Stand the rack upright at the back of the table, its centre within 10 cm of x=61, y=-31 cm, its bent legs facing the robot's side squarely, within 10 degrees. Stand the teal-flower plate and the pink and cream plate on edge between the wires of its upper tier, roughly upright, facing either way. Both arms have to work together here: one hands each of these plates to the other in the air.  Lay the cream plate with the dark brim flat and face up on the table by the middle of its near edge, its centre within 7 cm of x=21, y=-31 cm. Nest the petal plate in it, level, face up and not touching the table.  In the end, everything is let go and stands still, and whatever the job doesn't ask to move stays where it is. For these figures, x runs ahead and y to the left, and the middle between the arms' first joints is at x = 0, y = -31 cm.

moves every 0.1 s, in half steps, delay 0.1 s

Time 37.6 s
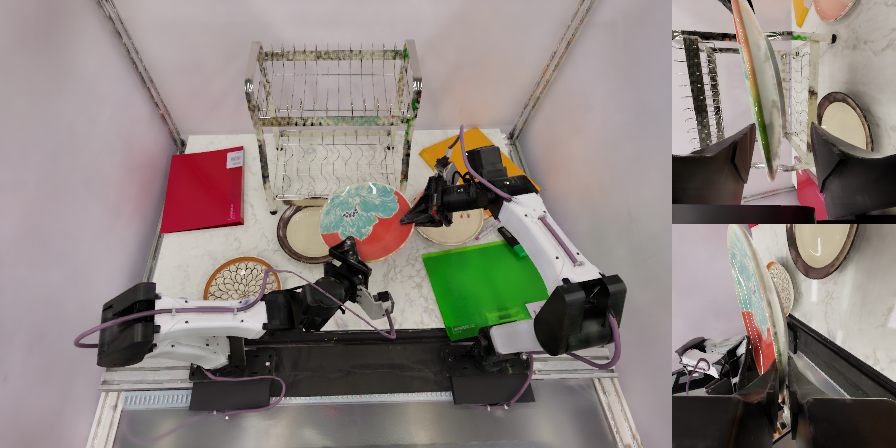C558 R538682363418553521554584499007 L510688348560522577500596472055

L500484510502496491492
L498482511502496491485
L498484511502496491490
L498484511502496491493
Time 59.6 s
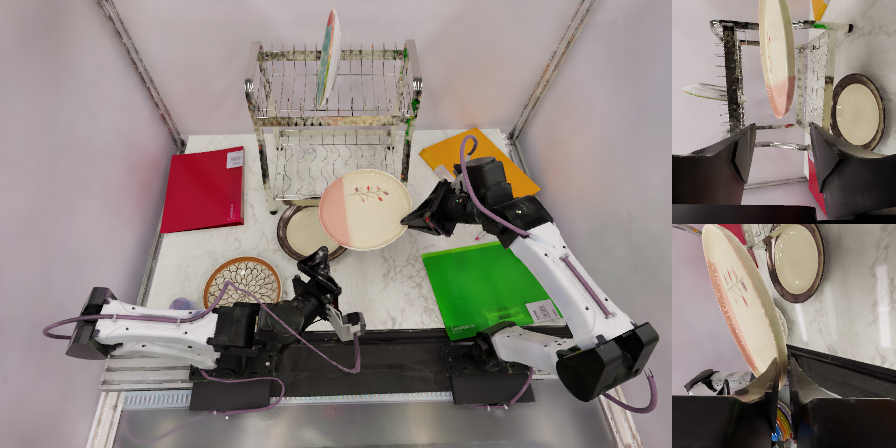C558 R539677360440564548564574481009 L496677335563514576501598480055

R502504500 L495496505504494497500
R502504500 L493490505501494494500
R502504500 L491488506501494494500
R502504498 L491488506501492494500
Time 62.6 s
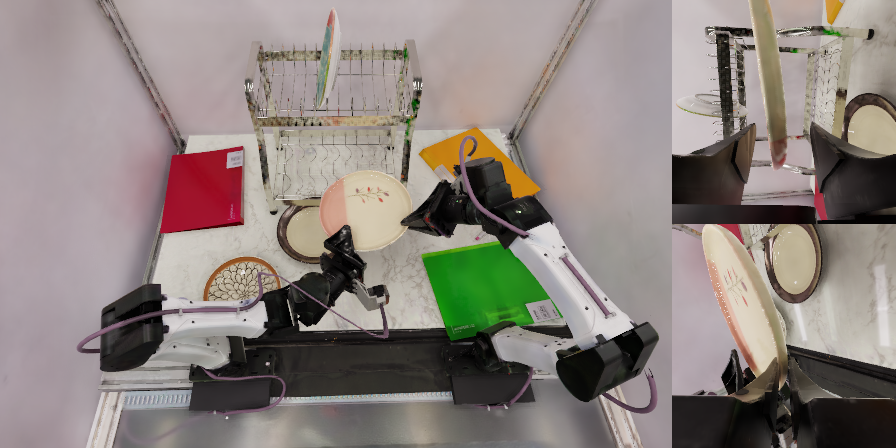C558 R539678360441565547565574480009 L508683353560507579504599488055

L512484508499500496492
L511482506499500496486
L511484506499500496491
L511488506500502498494
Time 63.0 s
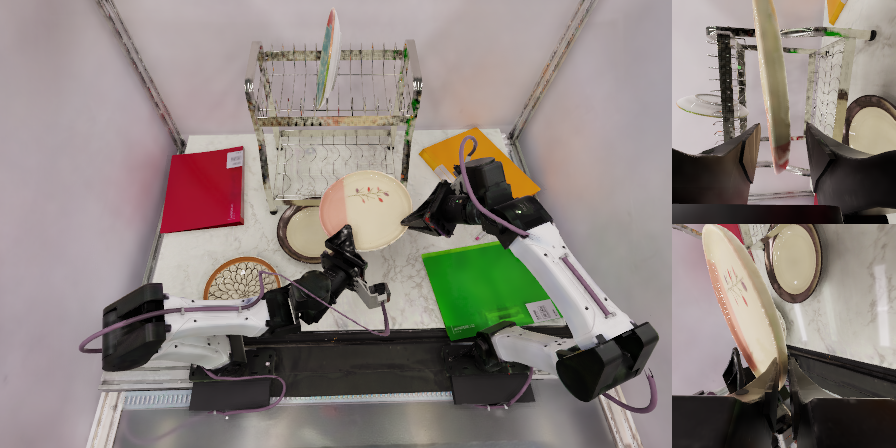C558 R539678359441565547565574480009 L508682354560506580505599489040

L511490506
L511490504
L509492504
L505498503500502500491
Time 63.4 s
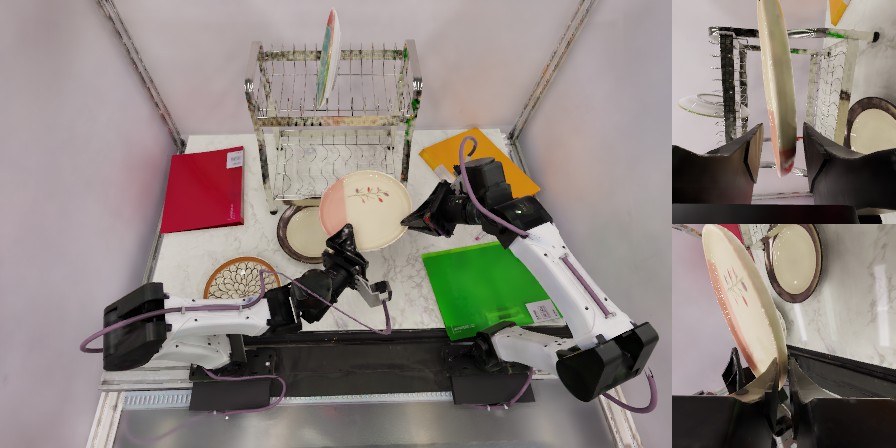C558 R539678359441565547565574480009 L509680354560505580506599489040

L502504502498502500491
L502506500498500502493
L502504500
hold
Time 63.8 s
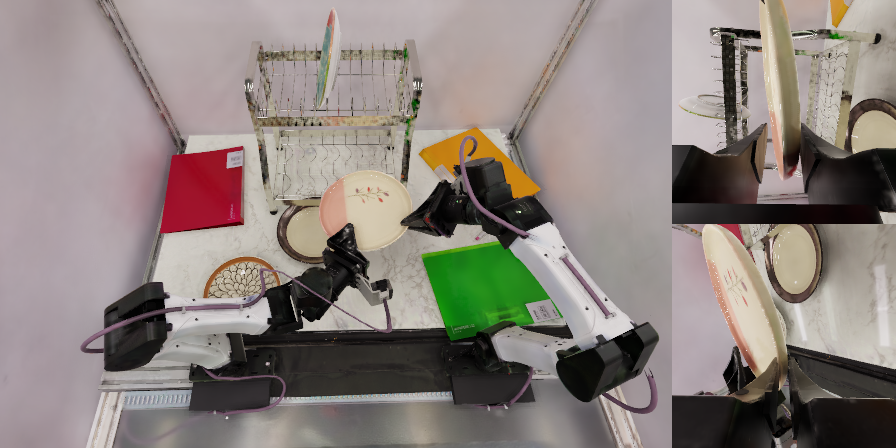C558 R539678359441565547565574480009 L509680355560506579505599489031

hold
L500500498500500498470
L500498498500500498470
L500498498500500498481
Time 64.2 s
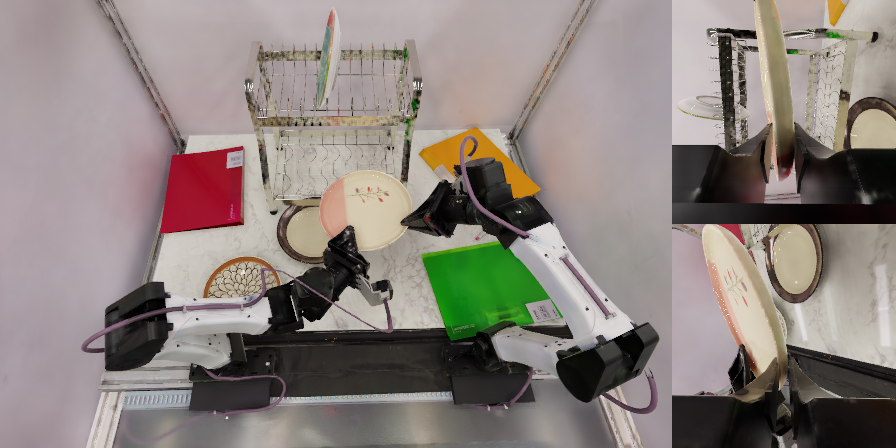C558 R539677359441564548564574480009 L509682355560508579504599488012

L500492498501500496489
L500492498501500496489
L500492498501500496489
L500492500
L498492500
L498492500
L500492500
L500492498
L500492500
L500492500
L498492500
L500492500
L500494500
L500494500
L500494500
L500494500
R500502500500500500533 L500494500
R500502500500500500533 L500494500
R502504500498500498529 L500494500
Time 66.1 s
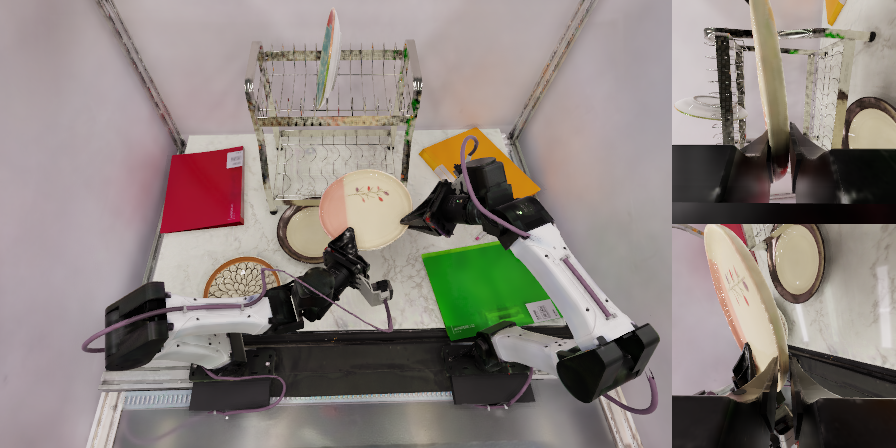C558 R538676360438562548563576483039 L509682355560508579505599487012

R508512498495502495500 L500494500
R510516498495504493500 L500494500
R510516498493504493500 L500494500
R510516498493504493500 L498494500
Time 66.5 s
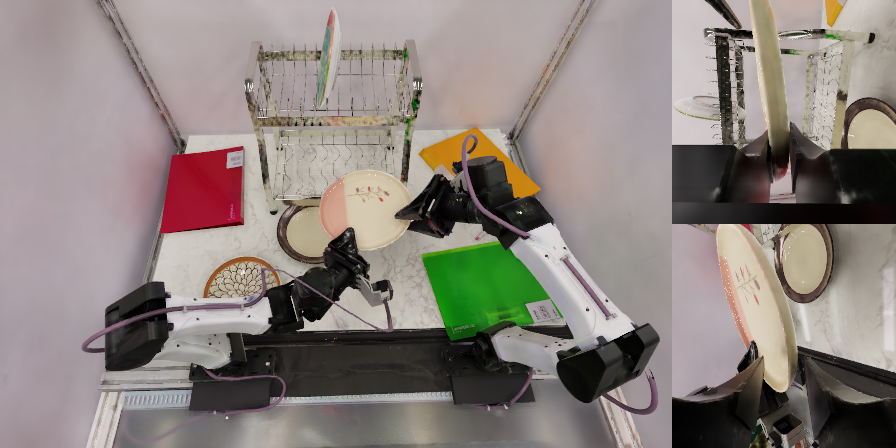C558 R538676360438562548563576484040 L509682355560508579505599487012

R511522486488500492500 L498494500
R511526473486496490500 L500494500
R520496468493492495500 L500494498
R531464461500492500500 L500494500
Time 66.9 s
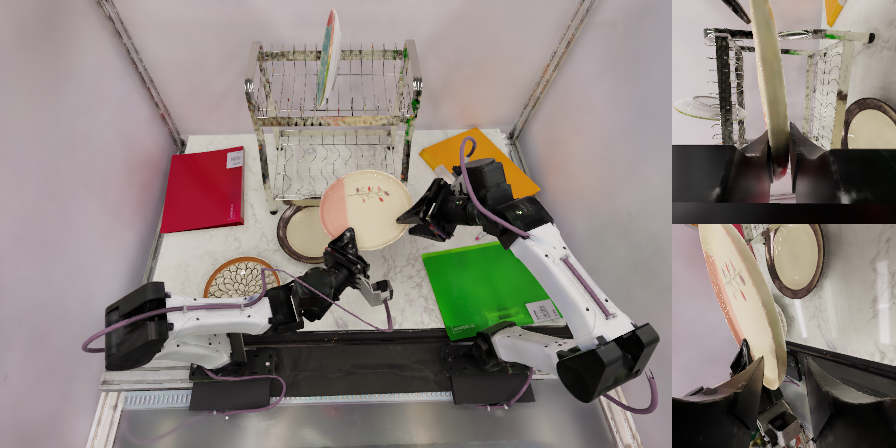C558 R539679357440567544566573480040 L509682355561507579505599487012

R528452468505492503500 L498494500
R545452489516500509494 L496500501
R559470509522506510494 L498504500498500502490
R552488515516508509495 L498506500
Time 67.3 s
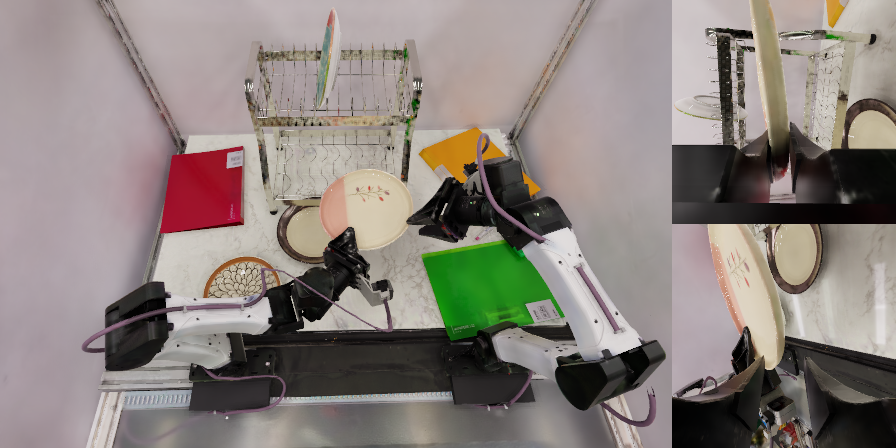C558 R546671356439562549564575484036 L509681355561507579506599487012

R535524524510508510500 L494496499498498500490
R516552530506506511500 L490488500497498496490
R516572542505510513500 L488480500497496493490
R515548536506508511500 L488482502497496494490
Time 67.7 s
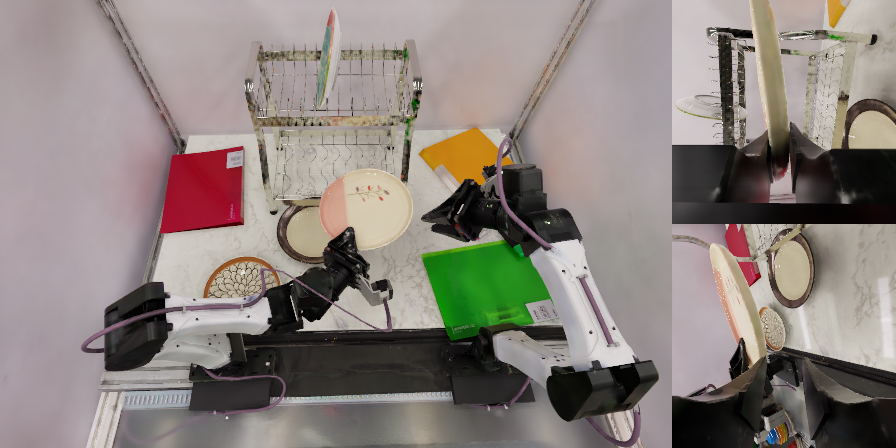C558 R553679359442561554561577480035 L509680354561505579507599488012

R504538540512508512500 L486474503497494493490
R492540544514508511500 L483464505496494489490
R489564549512512512500 L479450506495492485490
R491548540510512510500 L483450507497492484490
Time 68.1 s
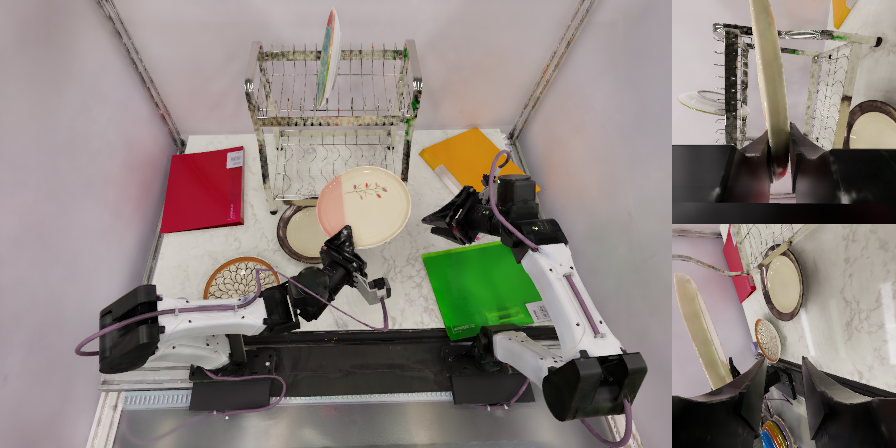C558 R554689364442558558558579479035 L507678354561503580511599487012

R477542541510510512500 L480432510496492478490
R461540540513508514500 L478420512497490474490
R448556538511508514500 L472408515494490471490
R440560536507506517500 L470396516496490466490
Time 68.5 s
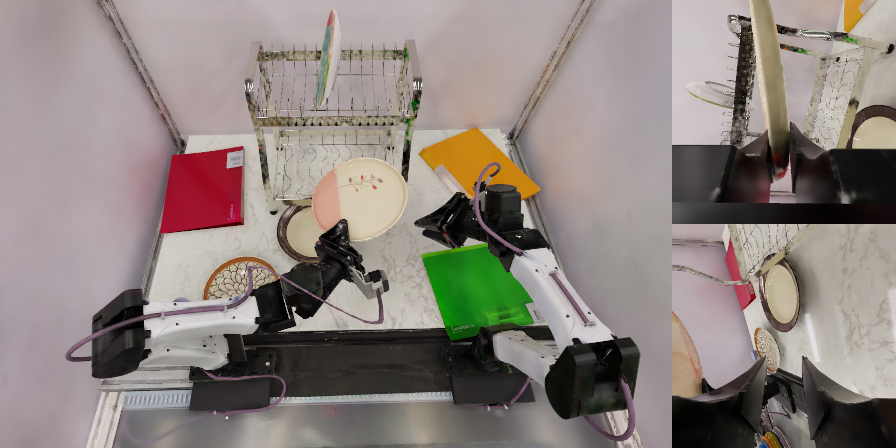C558 R549698367441555559555581480035 L505669355558497581522597487012

R432548538511506516500 L469394518494492467490
R426538539514506518500 L471400518494492467490
R447516533513508516500 L480434514492496477490
R447514531513508516500 L483442516490496480490
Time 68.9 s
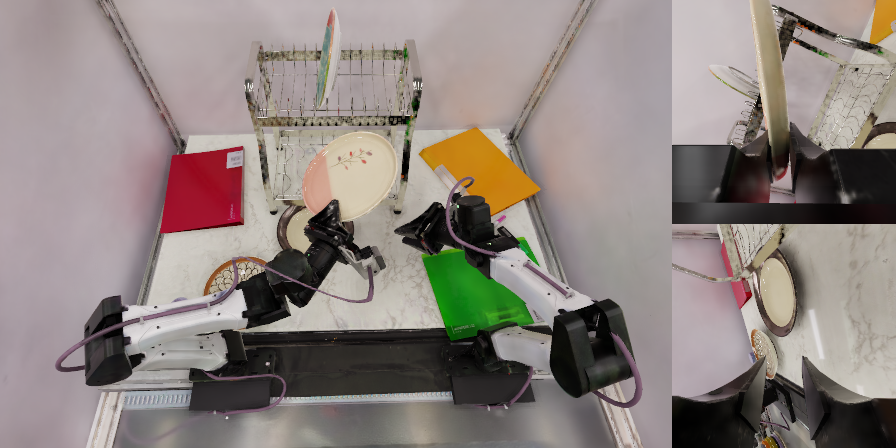C558 R538709369438553558552583481035 L500654357553487584541591488012

R445516531514508518500 L483444518490496480490
R427532524511504516500 L478434523487496476490
R446528516507504515500 L483442518492498479490
R448524518507504515500 L483440519492498477490
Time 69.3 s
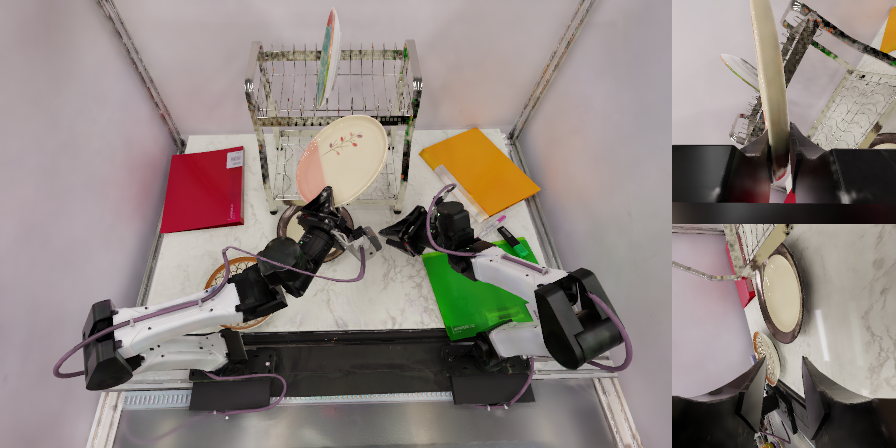C558 R529716370435550558550585482035 L497646360548484586551585487012

R447520520509506515500 L485442519490500478490
R434536515507502513500 L484434523489500474490
R447532508502502512500 L490442520490502478490
R453532509502502510500 L493444526489504476490
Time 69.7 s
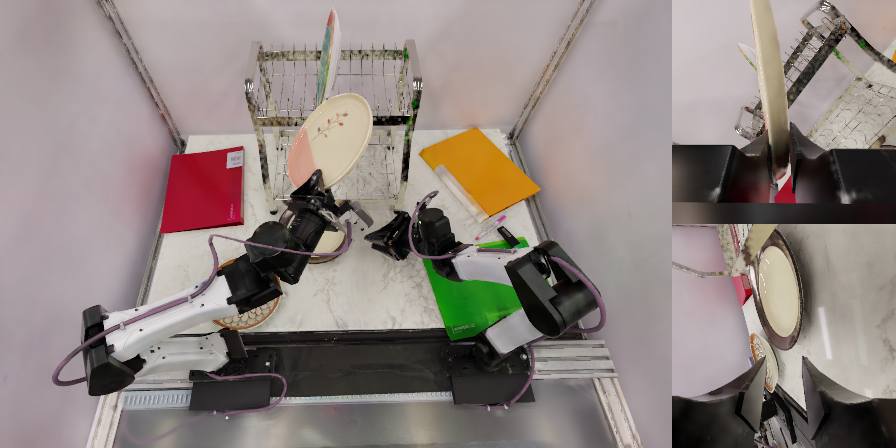C558 R521724371433549556548586483035 L492636363541479589564576488012

R453530511502502510500 L496450533485504476490
R448536506502500508500 L499456537483504477490
R460520506502500508500 L497450545483504473490
R474490511506502509500 L495448550479506467490
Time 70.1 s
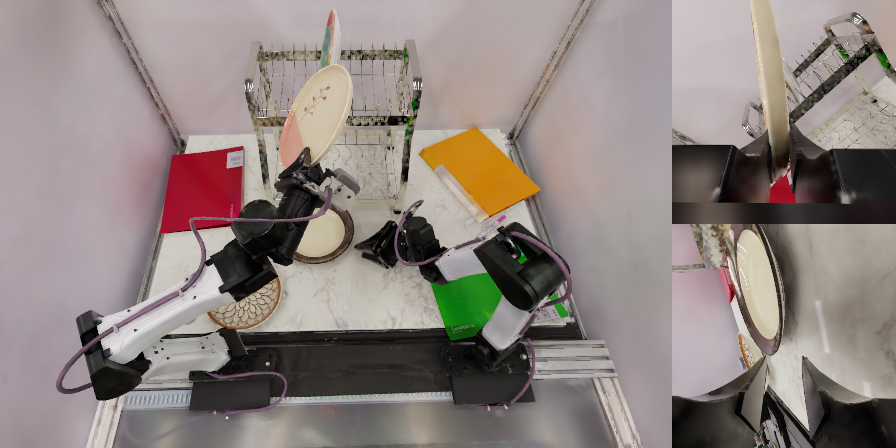C558 R516734369433552552550584480035 L488627368534477591575565488012

R485470517508504511500 L500460545481508473490
R487470517508504511500 L499464549478508472490
R490476514506504509500 L500468553478510468490
R490478512505504507500 L505478550479510474490
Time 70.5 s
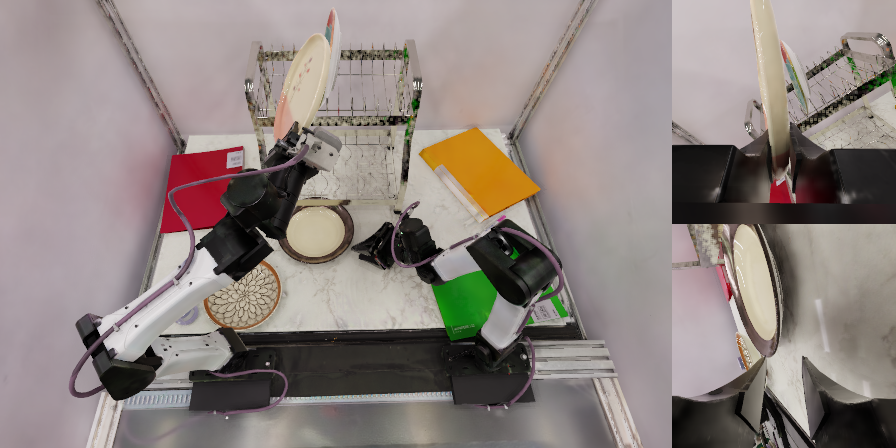C558 R515733370432551553549585482035 L484618376528477593585551487012

R492478512505504507500 L501478559476510470490
R492478512505504507500 L500480561474510468490
R492480510505502507500 L502482555476510472490
R493484507503502506500 L497484560476508468490
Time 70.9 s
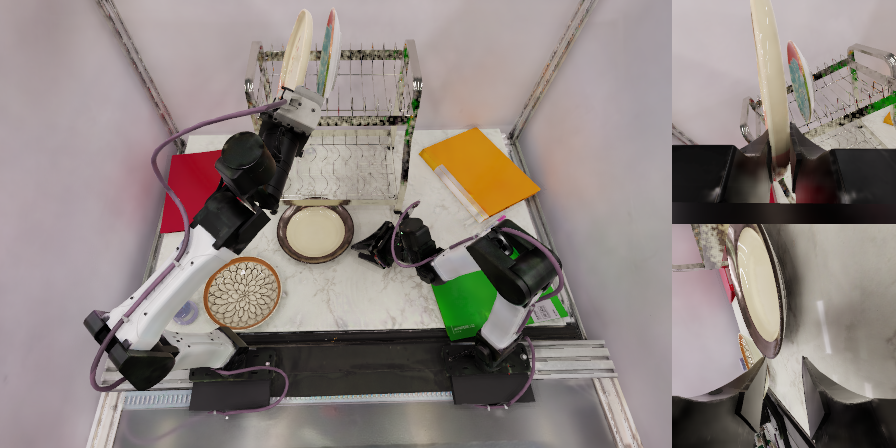C558 R514731371432549555548586482035 L480613386522480595592536486012

R495488505 L498490564473510466490
R498494500 L501490557474510470490
L496488566478508470490
L494488566478510468490
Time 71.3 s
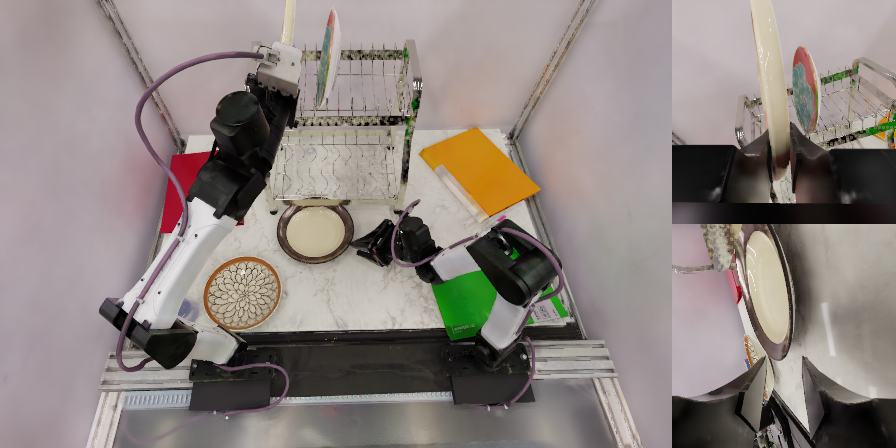C558 R514730372432548555546587482035 L477610395519486597596521484012

L492484567482510469490
L490488575486506470490
L492494577491506473490
L495496582493506475490
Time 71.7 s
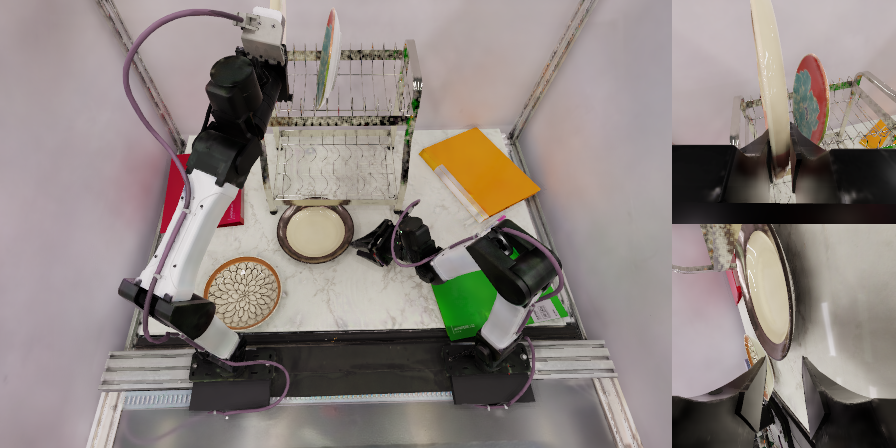C558 R514730372432547555546587482035 L474608407517489598598507484012

L499496559496506480490
L499508557497506484490
R502504498 L499516549498506488490
R502504498 L498512553502506489490
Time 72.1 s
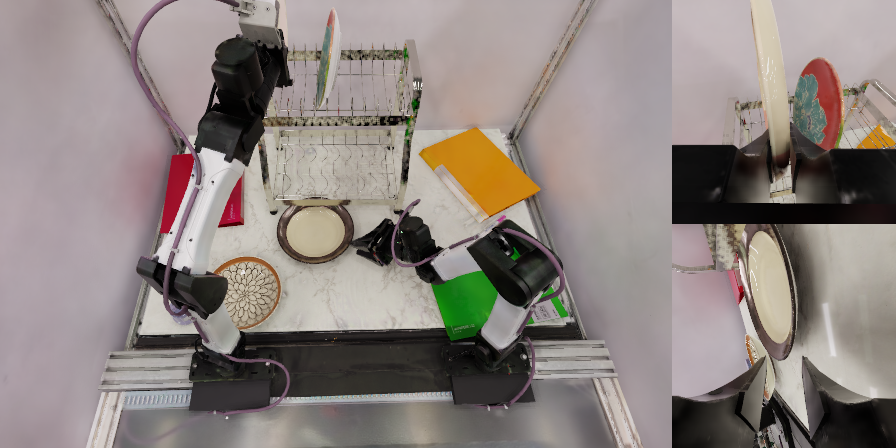C558 R513729372431547556546587483035 L474612417517492598599501483012

R502504498 L497504549504502489490
R502504498 L498498541506502491490
R502504498 L499488529509502492490
R502504498 L497478519511502492490
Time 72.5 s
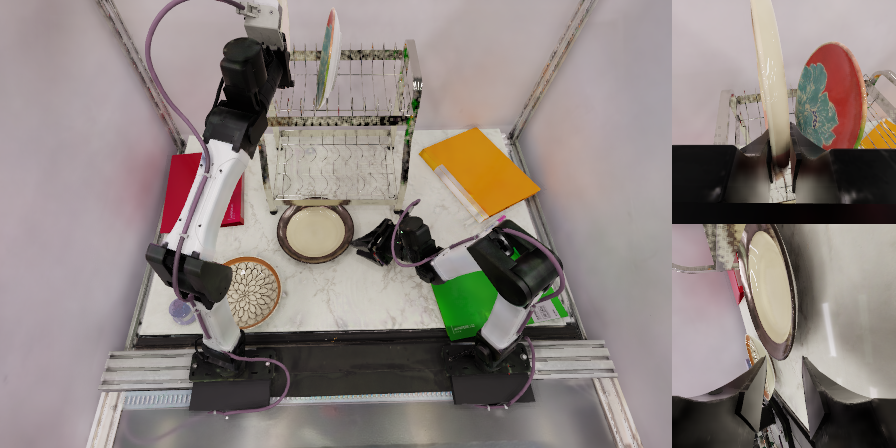C558 R513729372431547556546587483035 L473620425517498599599501483012

R502504498 L495472517513500491490
R502504498 L493476518511500492490
R502504498 L494484520509500492490
R502504498 L494490522507500495490
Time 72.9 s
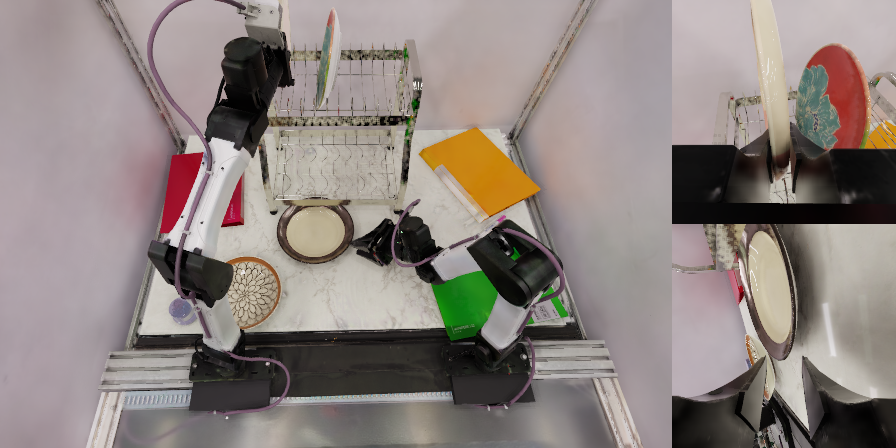C558 R513729372431547556546587483035 L473620426517496598599501483012

R502504498 L494492522505500495490
L496490519505500495490
L497486515507500495490
L498480509507500493490
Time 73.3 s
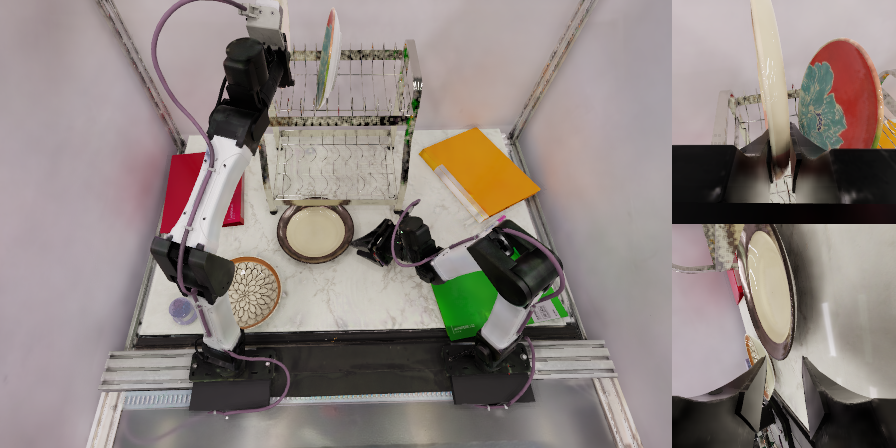C558 R514730372431547555546587482035 L473623429516498599599501484012

L497472505509500492490
L496470503509500492490
L494470503509500492490
L494470503509500492490
L496470503509500494490
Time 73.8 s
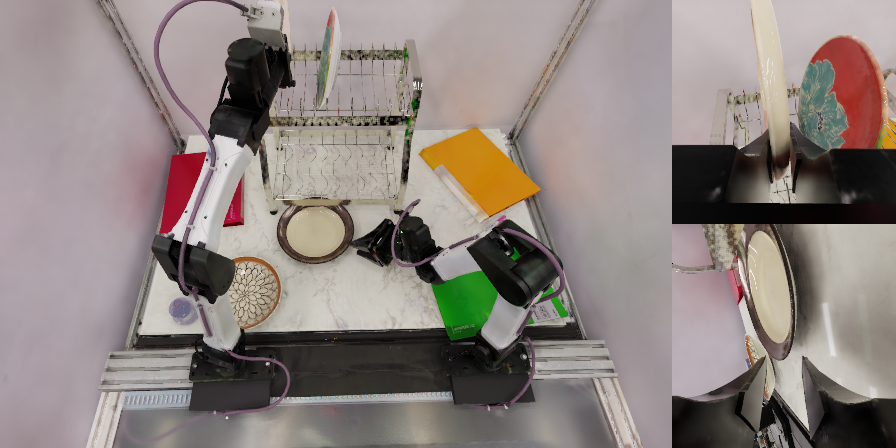C558 R514730372432547555546587482035 L473623429516498599599500484012

L496472501509500494490
L500478498507500497490
L502488498
L500496498
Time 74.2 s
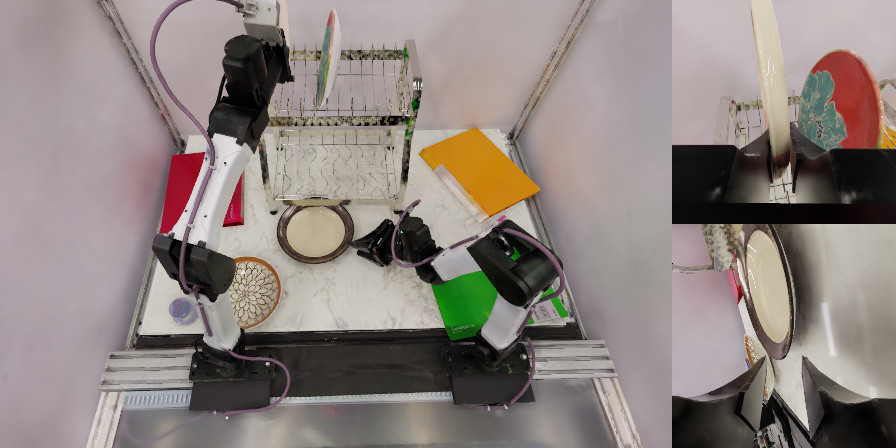C558 R514730371432547555546587482035 L472620430516493599599499484012

L500500498
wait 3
R487504517502502502500 L501510494502502500490
R473508532505504503500 L502520491504504499490
R461516542505504503500 L500538492502504502490
R452516548505502503500 L496548489498502502490
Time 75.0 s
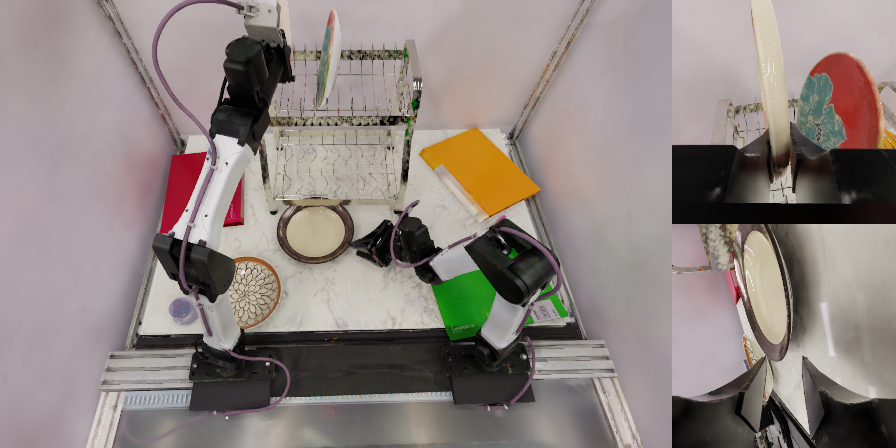C558 R512733372432549555547586481035 L473624431517493598598499483012

R454506547507502505500 L491538483499498504490
R459502542507502505500 L490524480503498506490
R463504540505502505500 L492518477505498507490
R464508535 L494526481504498509490
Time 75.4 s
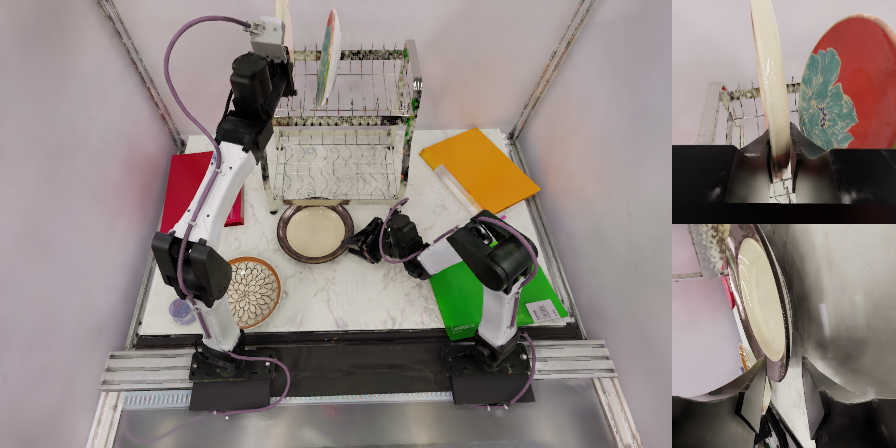C558 R507736377432549555548586482035 L473631431517496598598499483012

R473504530 L497532482502498512490
R480498522 L499530482500498512490
R487492517 L500518480502500510490
R487490517503502506500 L500512478500500508490
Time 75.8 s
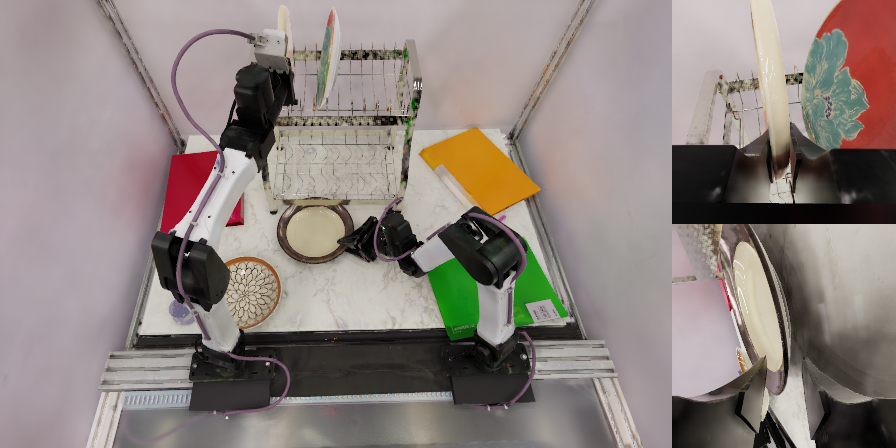C558 R505738378432549555548586482035 L473636431517496598599502483012

R487490517503502506500 L498512480497500507490
R485486517505500507500 L498512480497500507490
R485482517507500507500 L498512480495500507490
R492490510505500505486 L500512480497500507490
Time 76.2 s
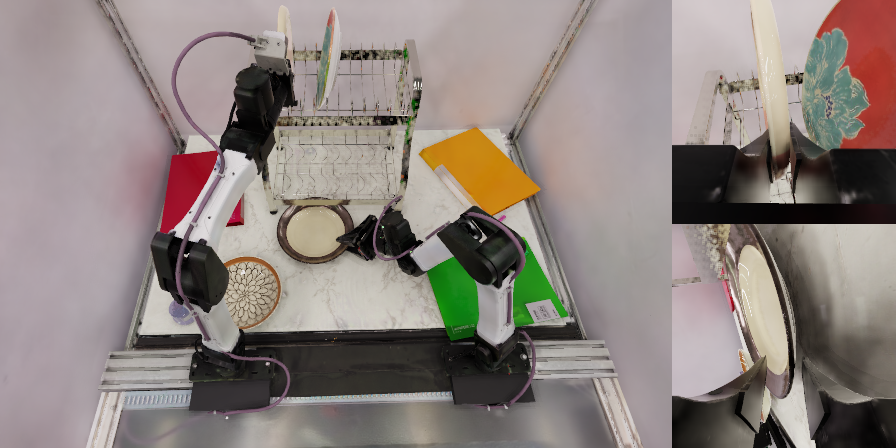C558 R504736380432547556547587484035 L473637431517496598599502483012

R499500504503500504486 L500512480495500507490
R500508502500500502490 L500512480495500507490
R502508502500500502489 L499510484495500507490
R504506499500500502489 L498506488497498505490
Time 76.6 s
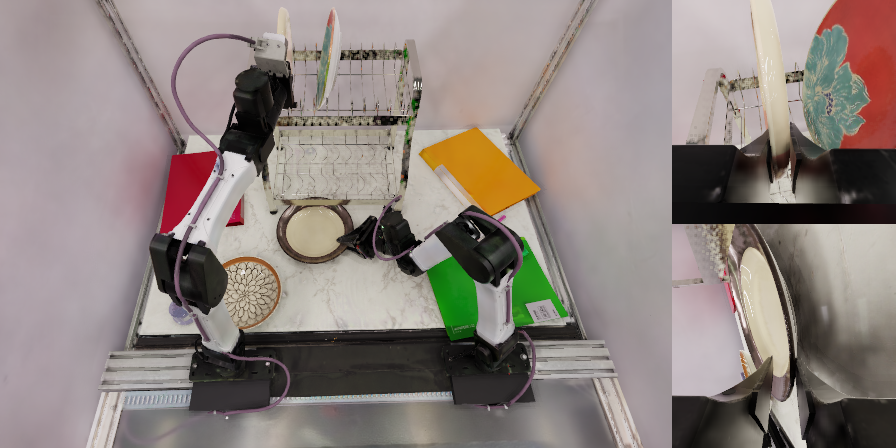C558 R504737380432547556546587484020 L472637430517497598598504483012

R504508499500500502480 L500504492
R504504499500500502487 L501504496
R504502499500500502494 L502502498
R504500499500500502494
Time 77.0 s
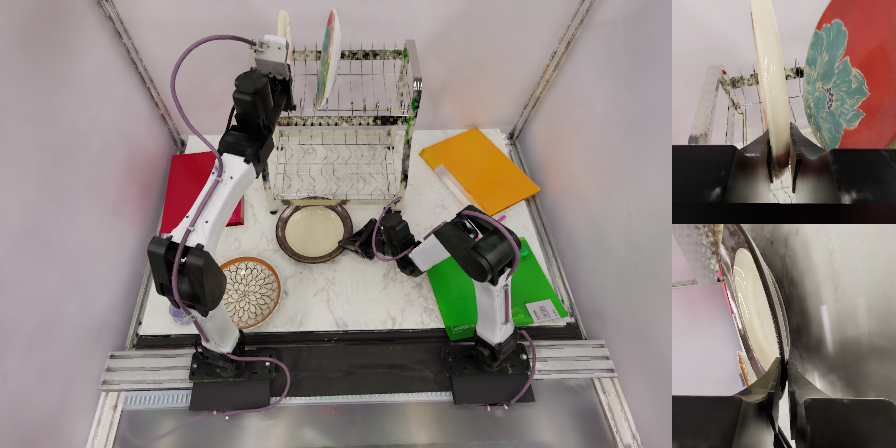C558 R504738380432548556547587483006 L472638429517497598598505483012

R504500499500500502494
R504500499
hold
hold
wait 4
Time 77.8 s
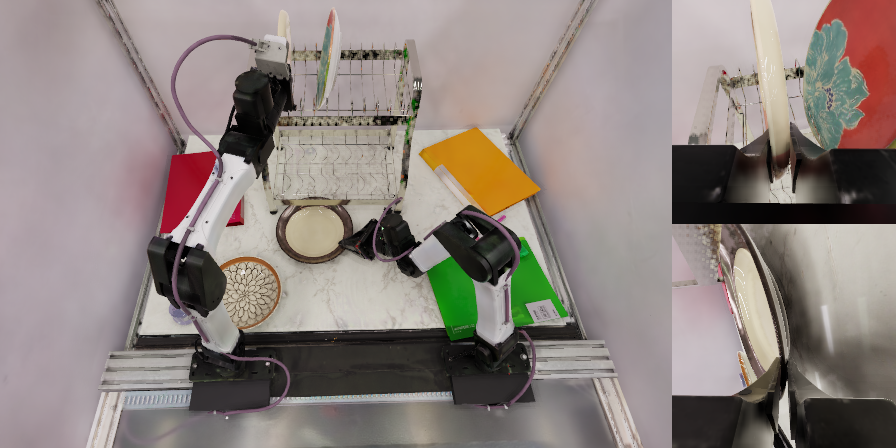C558 R504739380432547556546587483006 L472638429517497599598505483012

hold
hold
R500488498502502502494 L500502500500500500528
R501476496505506503494 L500502500498500500528
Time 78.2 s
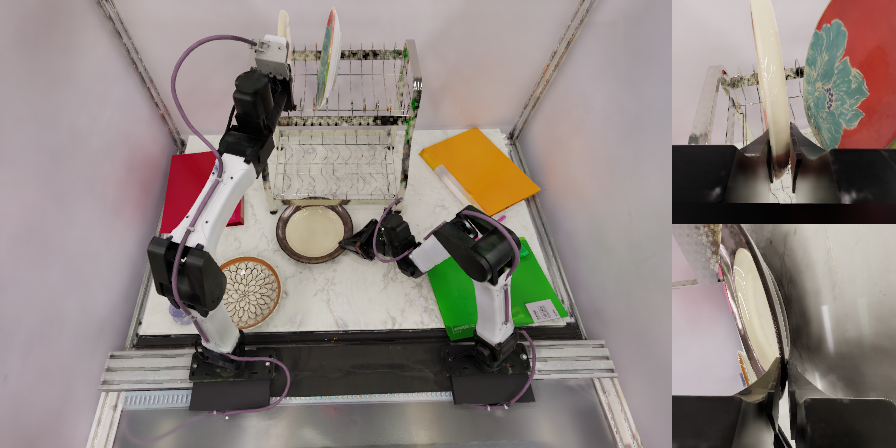C558 R504739380432547556546587483006 L472637429517497599598505483013

R503476473503506504494 L500500500500500500525
R505478454502506502494 L502528508492500502500
R505490432495504497494 L500556498485500505500
R505500420493500493494 L496572480479498506500
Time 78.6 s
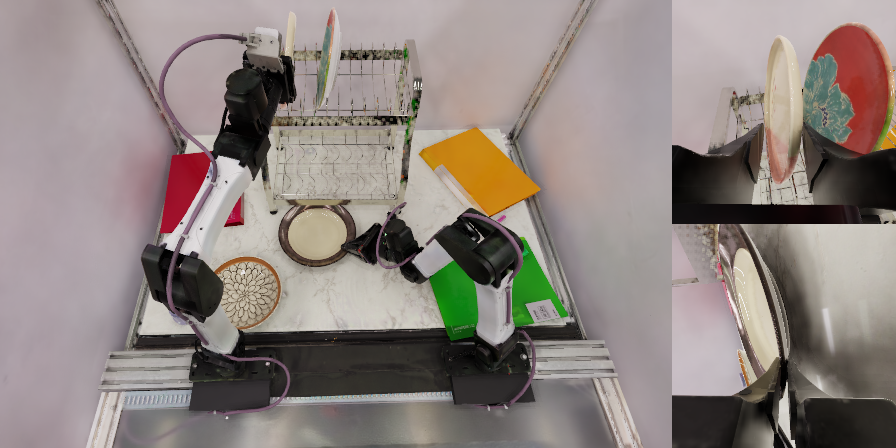C558 R506739374434547558546587482006 L471627426516486598599503484039

R503506428490498492494 L493578473477498506500
R499478441493490493495 L487584456473498509500
R495454450495484495494 L484596450470496512500
R495450462497484494495 L490610467466496515500
